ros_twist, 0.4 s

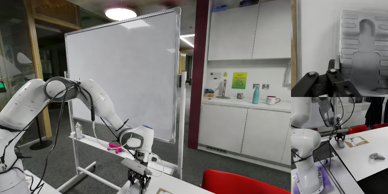R 347 -443 35, -31 4 -95, 10 100 1, 55. Camera -167 -781 668, 86 47 -20, 47 -88 -1

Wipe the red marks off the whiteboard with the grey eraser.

twist: {linear: {x: -0.002, y: 0.000, z: 0.000}, angular: {x: 0.00, y: 0.00, z: 0.00}}
gripper: {position: 0.015}
